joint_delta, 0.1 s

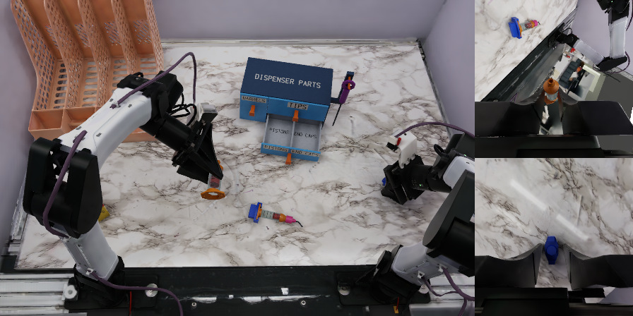R joints -33 83 39 -31 -38 -67, 250 -372 24, 50 41 -76, 63 -78 -1, 50. L joints -22 99 78 -72 62 -14, 197 70 196, -34 -80 -49, 9 -54 83, 28. Camera -178 32 917, 50 -1 -87, -2 -100 1

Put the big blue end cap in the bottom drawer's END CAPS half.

R500500500500501500460 L500500500500500500472
